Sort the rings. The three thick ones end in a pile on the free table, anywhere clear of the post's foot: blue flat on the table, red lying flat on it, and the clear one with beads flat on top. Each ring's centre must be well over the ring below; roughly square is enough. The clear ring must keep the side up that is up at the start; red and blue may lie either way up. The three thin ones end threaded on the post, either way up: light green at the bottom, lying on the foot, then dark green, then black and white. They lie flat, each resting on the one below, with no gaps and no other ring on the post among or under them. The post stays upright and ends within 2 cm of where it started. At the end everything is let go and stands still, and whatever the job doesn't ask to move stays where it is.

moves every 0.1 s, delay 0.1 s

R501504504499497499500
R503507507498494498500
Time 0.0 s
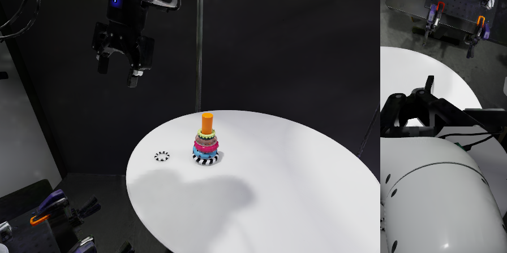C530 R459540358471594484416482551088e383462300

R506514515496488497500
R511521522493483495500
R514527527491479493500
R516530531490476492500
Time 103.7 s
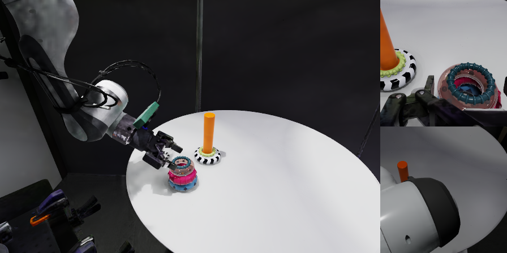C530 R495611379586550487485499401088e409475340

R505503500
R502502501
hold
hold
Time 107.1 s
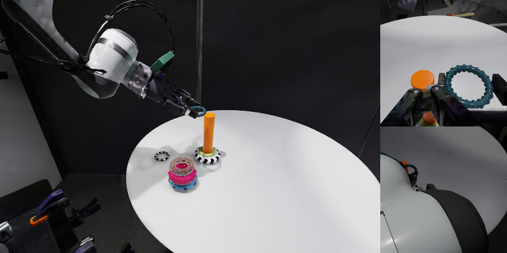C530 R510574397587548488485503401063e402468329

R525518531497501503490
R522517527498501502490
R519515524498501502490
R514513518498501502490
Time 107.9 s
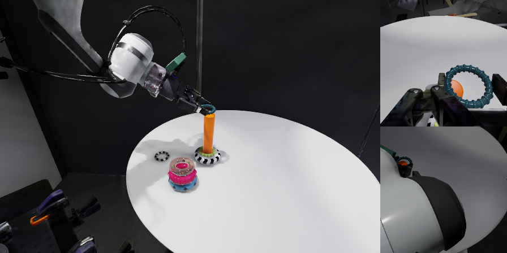C530 R518577406587548488485502401063e408474338

R510512515
R509512514498500503490
R507511512498500503490
R506510510499501503490
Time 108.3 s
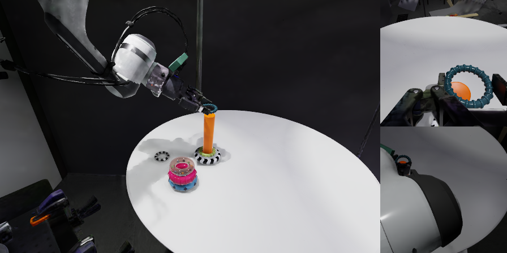C530 R520578409587548488485501401063e410475339

R504510508
R503510507498501502490
R502510507498501502490
R502510507498501502490
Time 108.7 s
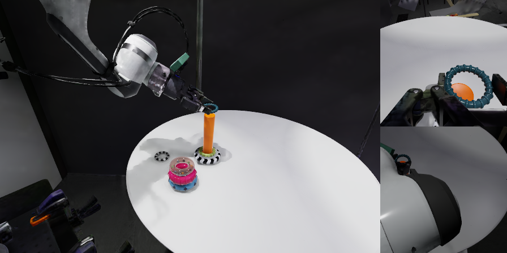C530 R520578409587549488485502401063e410476340

R502508506
R502506504
R502502501
hold
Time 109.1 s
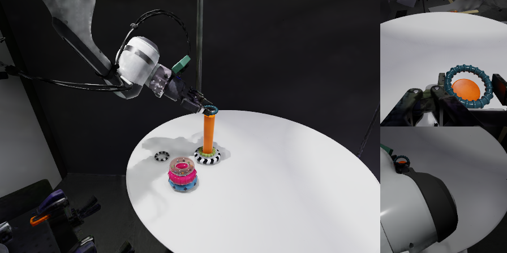C530 R521581411586550487485500401063e412477342

R500498498
R499497498
R498497498
R498498498
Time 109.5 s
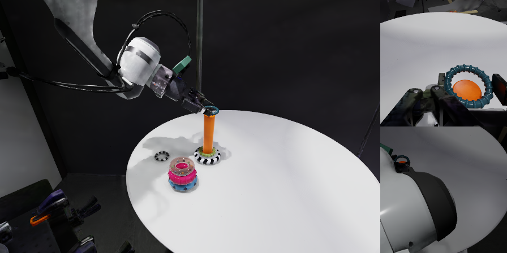C530 R521581411586550486484500401063e412478342

R498498499
R499498499
R499498499
R499498499
R499498499
R499499499
R499499499
R499499499
R498499499
R498499499
R498500499
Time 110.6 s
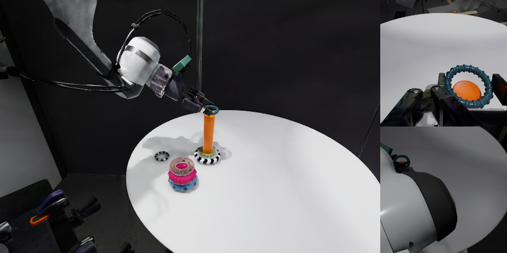C530 R521580411586550486484500401063e412477342

R498501498
R498501498
hold
R500505499
R502510499
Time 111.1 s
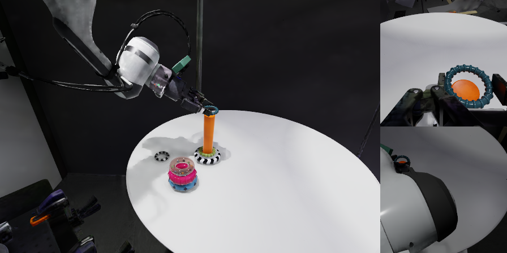C530 R521580411586550486484500401063e412477342

R503516500
R504522502
R505532504
R506542506
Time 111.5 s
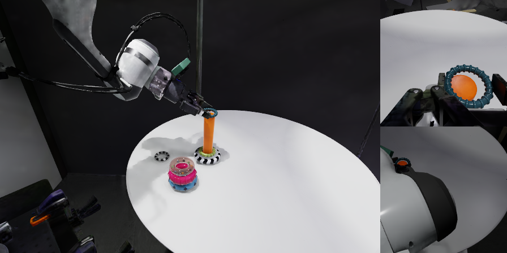C530 R520583409585550485484498401063e412478343

R506551508
R505564508
R505562509
R507557513
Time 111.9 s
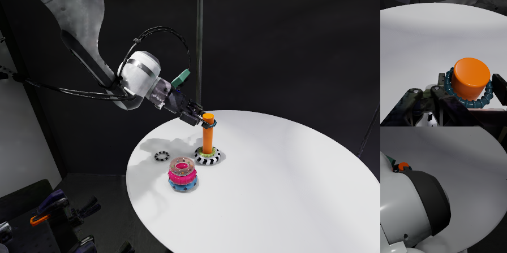C530 R519594408585551484483498402063e415482347

R509550515503498498490
R509544515503498498490
R508540513503498498490
R507536512502498498490
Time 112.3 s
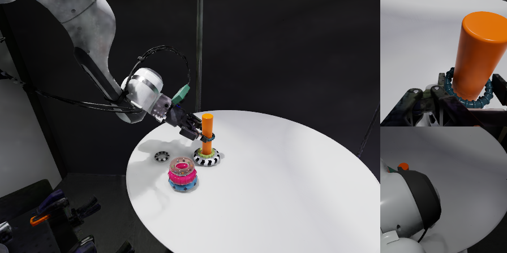C530 R519607409584551484483498402063e419488352

R507531511502498498490
R507526511502498498490
R508520511502498498490
R508517510502498498490
